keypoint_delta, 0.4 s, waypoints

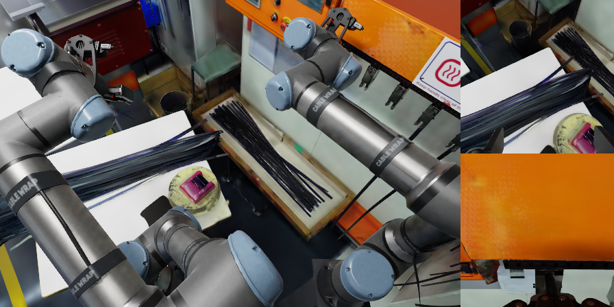R 352 570 743, 63 58 52, 63 0 -77, 0. L -318 550 529, 2 87 49, 100 0 -4, 88. Camera 1084, 0 84 54, 100 1 0

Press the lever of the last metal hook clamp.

R504500505504500496498500503
